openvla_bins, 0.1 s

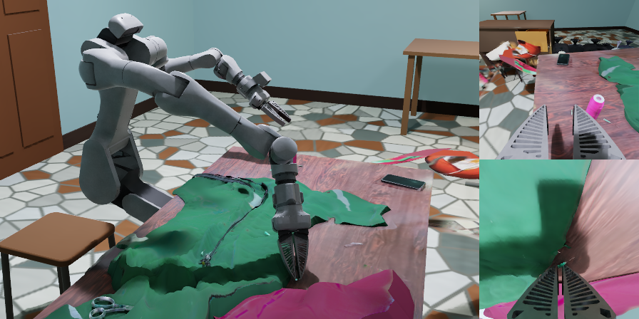R 149 299 1486, 9 95 -30, 99 -5 13, 7. L 182 -157 2296, 72 68 -16, -47 31 -83, 48. Camera 808, 0 -94 -34

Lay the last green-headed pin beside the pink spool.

128 128 127 130 118 126 6 128 128 128 128 128 128 104
